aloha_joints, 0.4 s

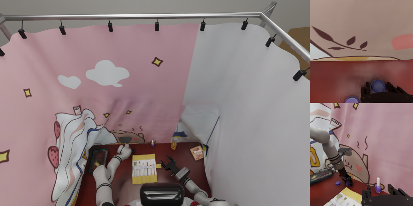R joints 0 95 -149 -95 -112 23 140, 358 -53 178, 77 60 -21, 61 -79 0, 47. L joints -50 -104 119 40 135 49 -207, 498 224 18, 38 -1 -93, -1 -100 1, 47. Camera -56 33 1316, 64 -2 -77, -3 -100 0
[-0.872, -1.809, 2.079, 0.703, 2.356, 0.858, -3.608, 0.75, 0.004, 1.651, -2.605, -1.655, -1.953, 0.401, 2.450, 0.75]

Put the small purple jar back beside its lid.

[-0.794, -1.702, 2.091, 1.032, 2.400, 1.032, -3.753, 0.76, 0.004, 1.651, -2.605, -1.655, -1.952, 0.401, 2.450, 0.76]
